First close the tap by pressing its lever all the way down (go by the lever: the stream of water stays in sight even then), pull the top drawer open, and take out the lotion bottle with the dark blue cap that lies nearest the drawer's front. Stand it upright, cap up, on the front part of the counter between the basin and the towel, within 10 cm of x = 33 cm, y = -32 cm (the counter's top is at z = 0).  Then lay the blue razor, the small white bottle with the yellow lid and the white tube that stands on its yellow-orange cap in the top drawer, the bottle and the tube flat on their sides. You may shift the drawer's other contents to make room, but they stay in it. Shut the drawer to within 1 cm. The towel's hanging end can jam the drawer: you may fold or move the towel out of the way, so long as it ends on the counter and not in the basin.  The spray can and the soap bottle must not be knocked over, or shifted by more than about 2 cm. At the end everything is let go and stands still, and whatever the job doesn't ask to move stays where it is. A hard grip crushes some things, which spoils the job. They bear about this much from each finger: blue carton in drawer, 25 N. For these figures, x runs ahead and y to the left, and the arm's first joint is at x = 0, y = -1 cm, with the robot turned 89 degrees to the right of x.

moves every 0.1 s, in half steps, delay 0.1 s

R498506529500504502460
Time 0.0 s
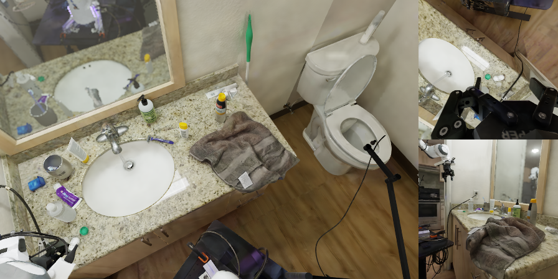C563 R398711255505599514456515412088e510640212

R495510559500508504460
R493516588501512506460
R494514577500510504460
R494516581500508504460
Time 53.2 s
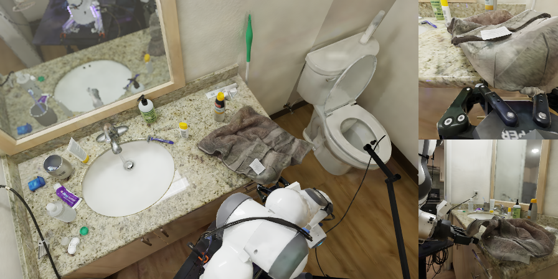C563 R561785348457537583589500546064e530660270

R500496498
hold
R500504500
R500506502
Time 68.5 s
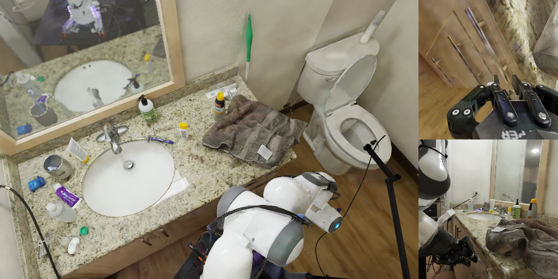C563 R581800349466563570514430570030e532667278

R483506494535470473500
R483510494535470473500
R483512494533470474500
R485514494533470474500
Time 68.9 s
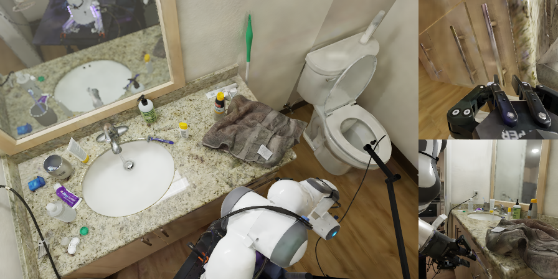C563 R580801348464557574494419559030e534668278

R485514496533470474500
R490510499526478481500
R492506501517486490500
R495500505510492497500
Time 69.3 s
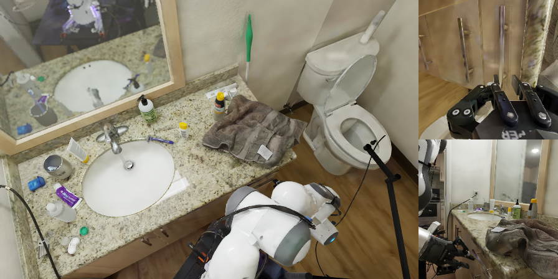C563 R578803346462552576479415548030e537670278

R497498506506496499500
R497496506
R499496506
R499498506
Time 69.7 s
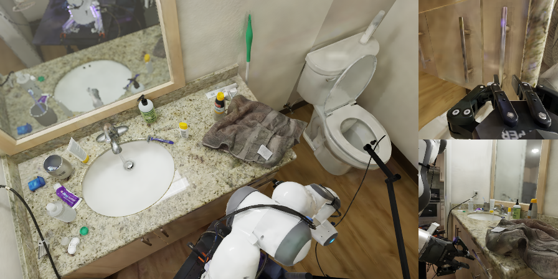C563 R578803346461551577477414546030e537671278

hold
hold
hold
hold
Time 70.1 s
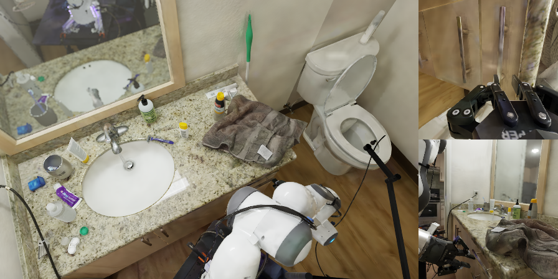C563 R578802347461550577477413544030e537671278

hold
hold
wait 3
R490512517
R482524534
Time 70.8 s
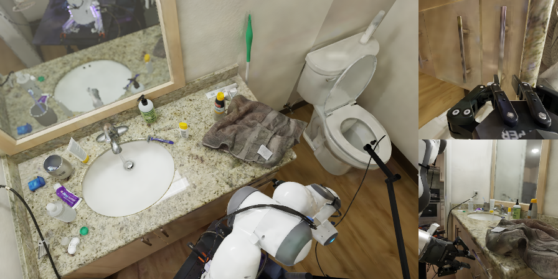C563 R578803347460550577477413544030e538672279

R474536550
R471546554
R474548550
R479544543494498497500
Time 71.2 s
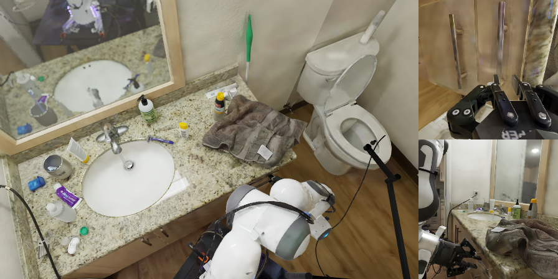C563 R573806354460547578479412542030e537674281

R486538536493500495500
R490532533495500495500
R497524523496500497500
R500516512496500497500
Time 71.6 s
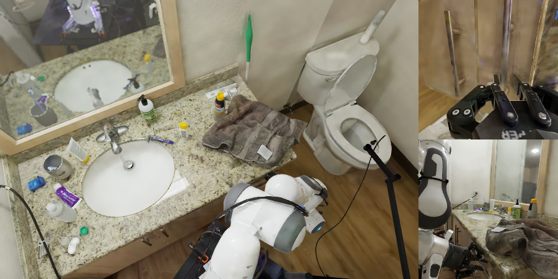C563 R570810360459548578478412542030e537678285

R501510506
R502504504
R500502502496502497469
R500502502496502497469
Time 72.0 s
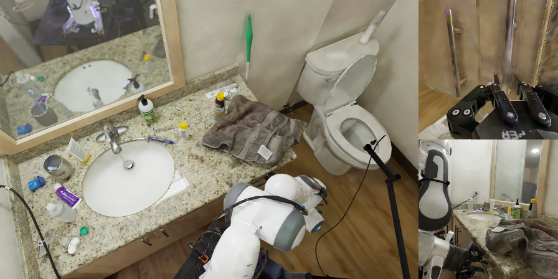C563 R571811360459548578478412543029e537679285

R500504502496502497473
R500504502496500497483
R500504502496500497487
R500504502496500497487
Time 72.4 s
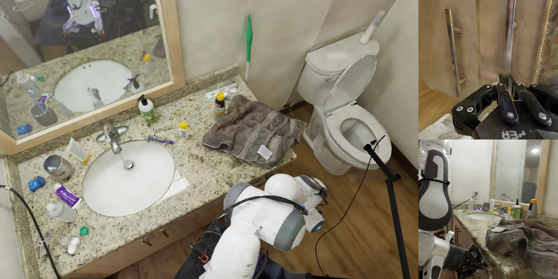C563 R571811360459548578478412543013e537679285

R500504502496500497487
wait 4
R510504481
R521504461
R534504435491500495490
R549504407487500494490
R554504399485500492490
R560504388476502487490
R562504383472502483490
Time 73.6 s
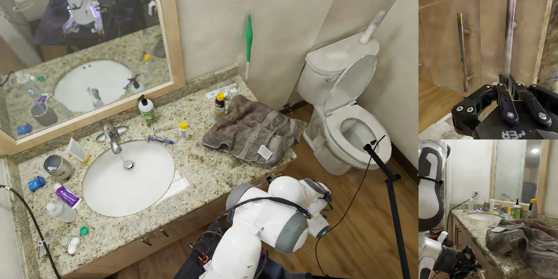C563 R574811353459550576477413545013e538678284

R557504392469504482490
R557504392467504480490
R559504392463504480490
R556504398465504480490
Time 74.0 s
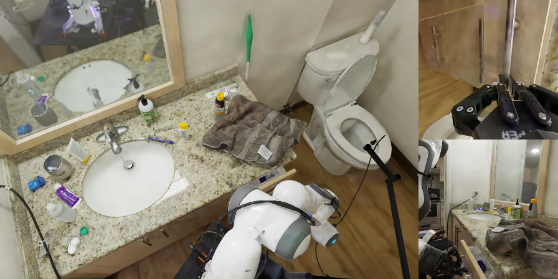C563 R582812339462561570471420553013e538674281

R557504394463504480490
R559504392463504478490
R556504396463504480490
R557504392463504478490
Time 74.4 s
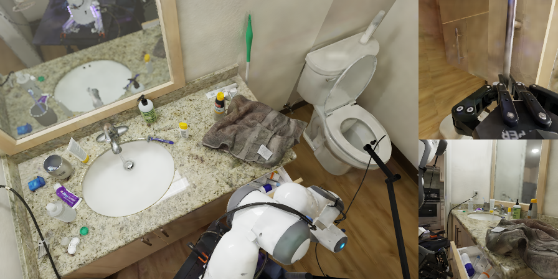C563 R588812327466571562466430563013e537671279

R559504390463504478490
R557504394465504480490
R557504394465504480490
R556504396465504480490
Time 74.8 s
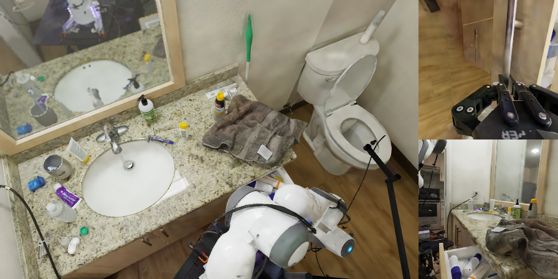C563 R594812315471580553462440570013e536669278

R552504403467504480490
R544502418471504481490
R539502429474504483490
R534502435476504485490
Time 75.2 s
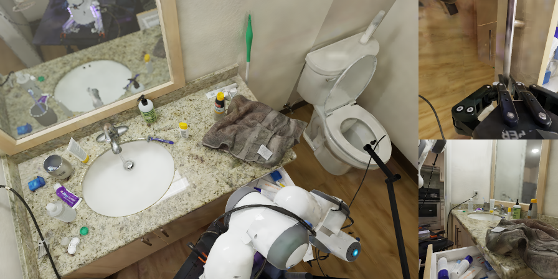C563 R598812307475585546460448575013e535668277

R533502441476502487490
R531502446478502489490
R530502448480502488490
R528502450480502488490
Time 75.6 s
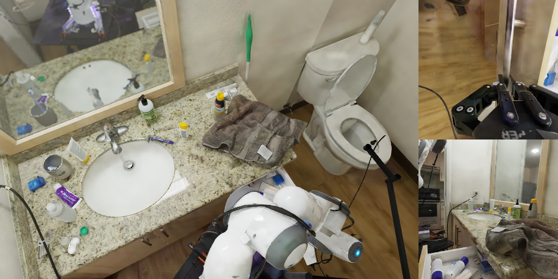C563 R601812302477588541459453578013e534668277

R528502450482502488490
R528502450480502488490
R527502454482502488490
R523502459485502490490
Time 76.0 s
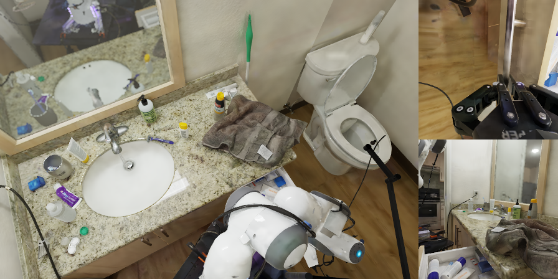C563 R602812300478589539458455579013e534667277

R520502465485502490490
R518502467487502490490
R518502469487502492490
R518502469487502492490
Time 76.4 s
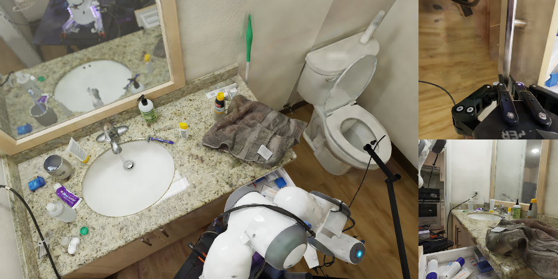C563 R602812299479590538458456579013e534667277

R518502469487502492490
R518502469487502492490
R518502469487502492490
R510502485487502492517
R504502500487502492517
R504502500487502492517
R498500502489502495508
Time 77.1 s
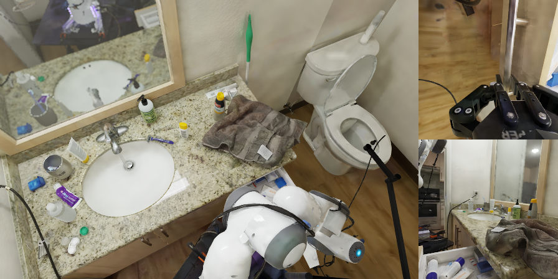C563 R603813299480591537457458580026e534667277

R508466483491502495500
R518430466494502497500
R517398462479506495517
R510376468469508496517
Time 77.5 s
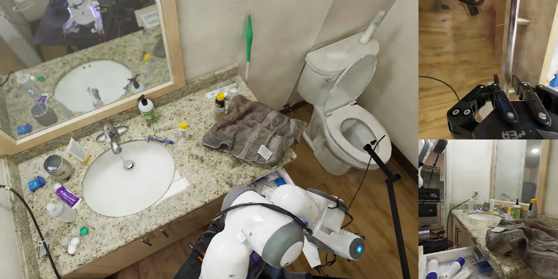C563 R606808296482593531456464582033e530665277

R477394509461510495513
R449422545459510495500
R445458545465510494500
R445480547463510495500
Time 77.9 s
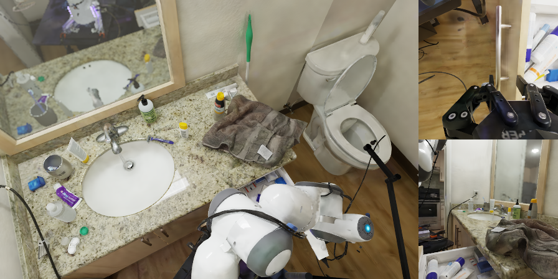C563 R602795301483597514458480589047e521660274

R451490544459512493500
R470490532465510494500
R473490540463510495500
R477488539463512495500
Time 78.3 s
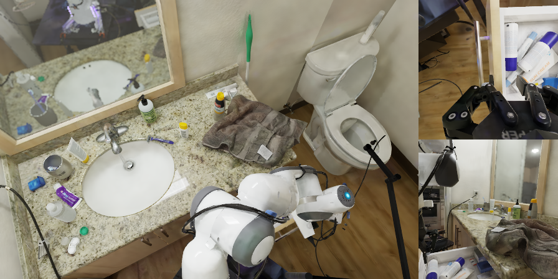C563 R593795309484599499461495592047e512661278

R481488539463512495500
R491488527471508494500
R495488523475506495500
R498486516477508495500
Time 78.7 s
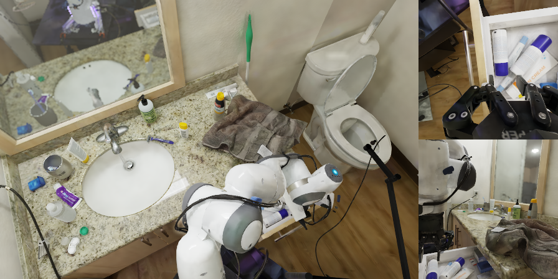C563 R589795315484598487464506593047e508665283

R496484517479508497500
R496484517481506496500
R496484517483506496500
R496486515483504496500
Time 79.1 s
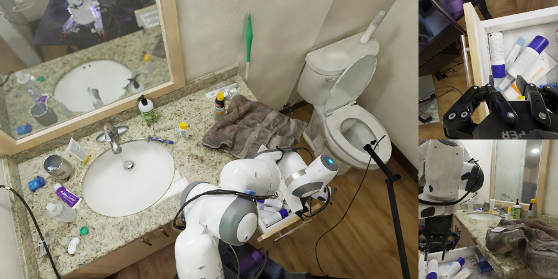C563 R587794318483596480467514593047e506669286

R496488515485504496500
R496488515485504496500
R498488512487504496500
R499488510489504495500
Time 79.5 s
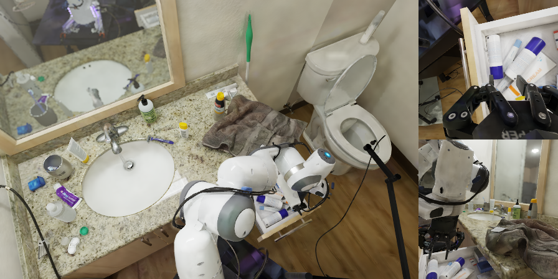C563 R586794319482595476468518593047e506671288

R503488506491502495500
R502488502493502495500
R502488502493502495500
R502488500496502497500
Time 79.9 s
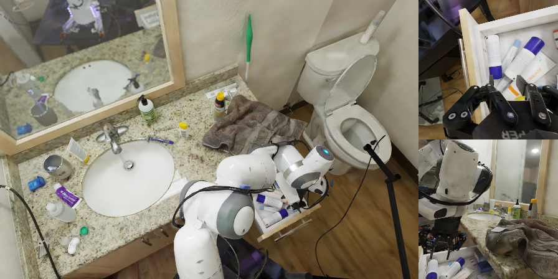C563 R586794320482595474469520593047e505672289

R502488502496502497500
R500488502
R500490502
R498494500
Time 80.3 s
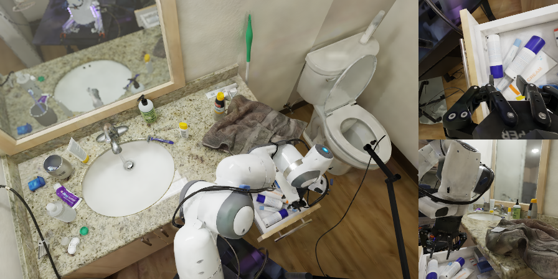C563 R586794320484595472470522593047e505672289

R500496498
R500496498
R500496498
R500496498
hold
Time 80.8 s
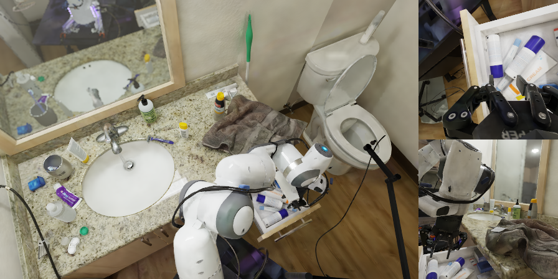C563 R586793320484595472470523593047e505672289

hold
hold
hold
hold
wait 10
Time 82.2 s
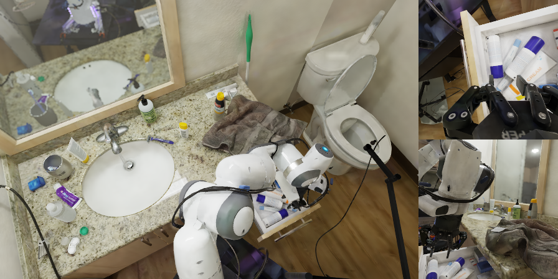C563 R586793320483595472470522593047e505672288

R478514485499494506500
R456530471500490514500
R456528473500492512500
R448534468500490516500
R441538467500488518500
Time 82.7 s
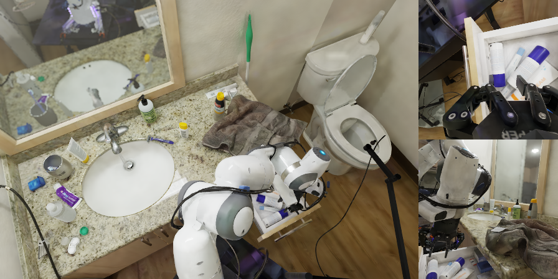C563 R581796316480593470466522591047e504671288

R453530476502490516500
R450534472500490516500
R450534474502490516500
R457530477502492514500
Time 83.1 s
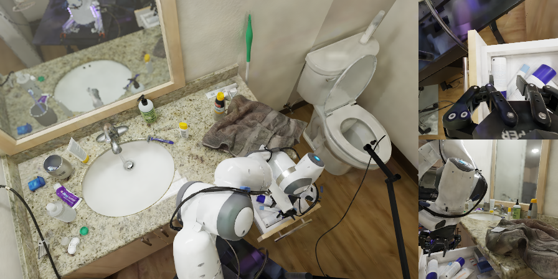C563 R572801310473590466457520588047e504671287

R470536484503496510500
R485540492503498506500
R496534500
R505536505
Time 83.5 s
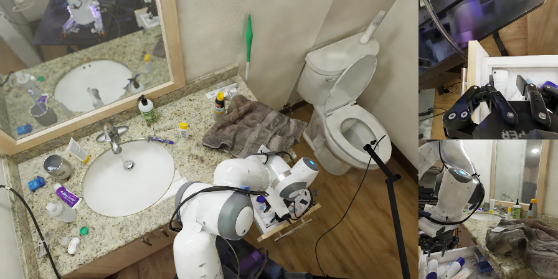C563 R567804307470588464453520586047e504671288

R509538507506502499500
R511536509506504499500
R513538504504504500500
R515538504
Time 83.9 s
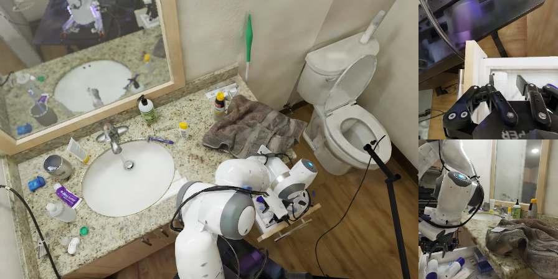C563 R566807307470588465453519587047e505671288

R516538502
R518540502
R520540501
R520540499
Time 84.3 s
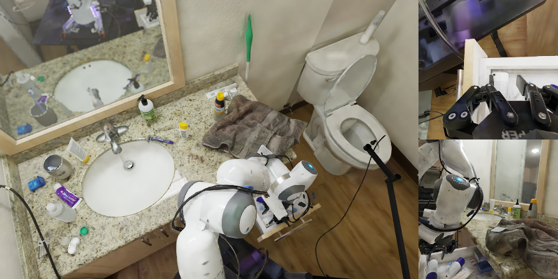C563 R567809306469588465453518587047e506672289

R518534502
R517530504
R519528504
R519526504
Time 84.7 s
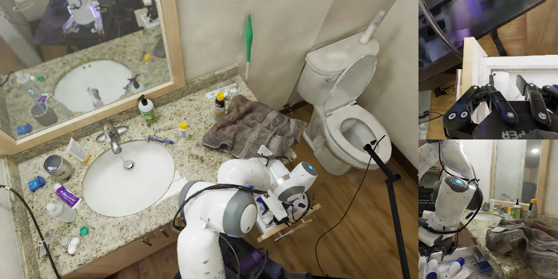C563 R567810306469588465454518587047e506673289

R519526504
R516522502
R514516500
R512510499
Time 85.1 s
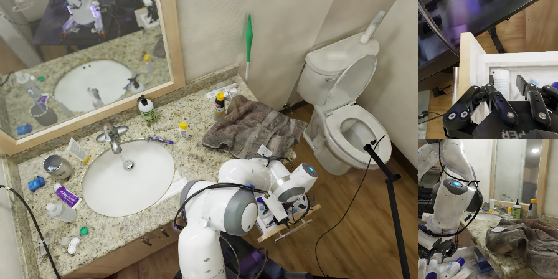C563 R568813307469589467455517588046e507674290

R508504499
R508504499
R506504499
R503504508
R498504516
R493504525
R488504532
R482504536
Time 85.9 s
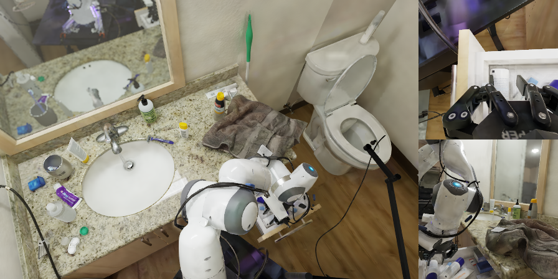C563 R568813308469589467454517587047e507675291

R477504539
R478504533
R479506525
R482494516
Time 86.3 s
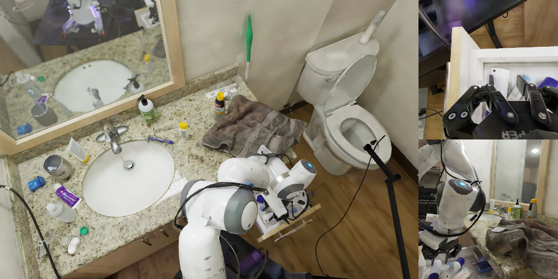C563 R568812311470590467454516587047e507675291

R483484512494502497500
R495482511492502497500
R503480508489502495500
R510478503489502495500
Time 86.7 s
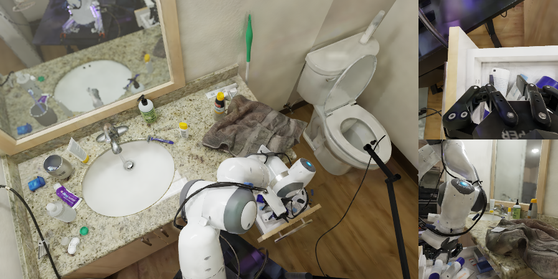C563 R568812312471590467454517587047e507676291

R508480499490502497500
R510478497490504497500
R511478495490504499500
R513478494490504497500
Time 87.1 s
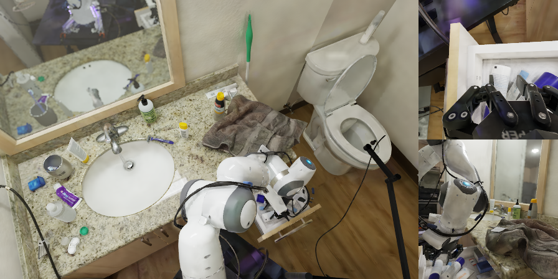C563 R570812312472590465454519587047e507677292

R516476496490504497500
R512476497490502499500
R506478497490502499500
R502480498492502499500
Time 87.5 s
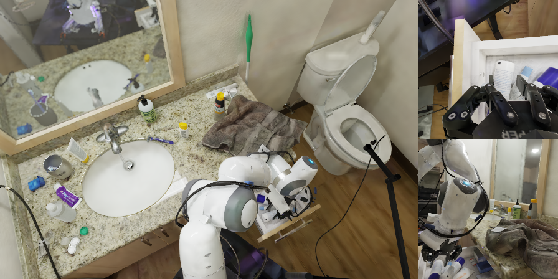C563 R572812312473589464455521587047e508677292

R498480498492502499500
R496480499492502499500
R496478499492504499500
R494478501494504499500
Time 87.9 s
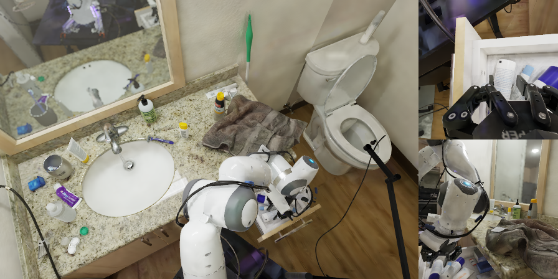C563 R573811312473589463455522586047e508678292

R496480500
R494486501
R494490501
R494494501
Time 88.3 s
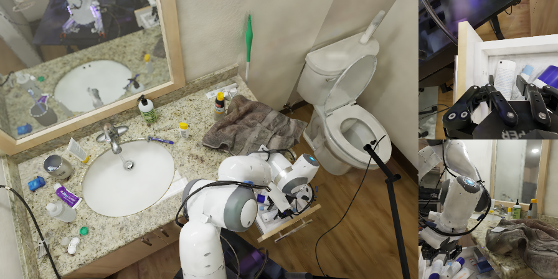C563 R573810312473588461456524586047e507678292

R494496501
R496498499
hold
hold
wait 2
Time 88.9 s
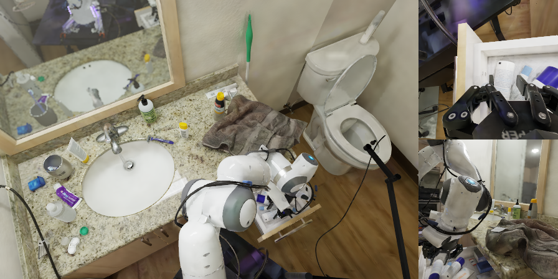C563 R573809312473588461456525586047e507678292

hold
hold
hold
hold
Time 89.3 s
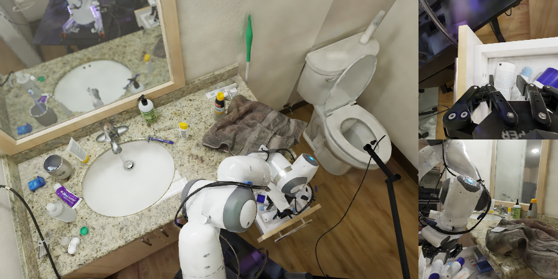C563 R572809312473588461456524587047e507677292

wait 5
R502510502500502500500
R502518500500508500500
R502524498500512500500
R502532498500516500500
R502536502500516500500
R502538504502516500500
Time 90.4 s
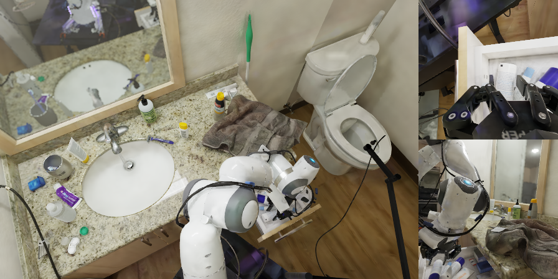C563 R572810310471588462459525588047e508677292

R503536506502514500500
R503536506500514500500
R503536506500516498500
R503534508500514498500
